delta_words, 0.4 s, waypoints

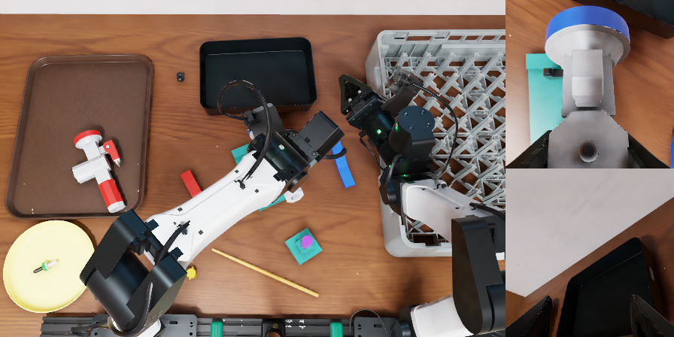R 185 715 425, -39 17 90, 63 77 12, 48. L 38 766 304, -7 87 49, 92 -14 37, 36. Camera 898, 0 94 34, 100 0 0

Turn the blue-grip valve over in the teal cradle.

R right 0 tipaway 0 L left 14 down 19 away 5 tipaway 12 ccw 3 tipleft 13 close 36
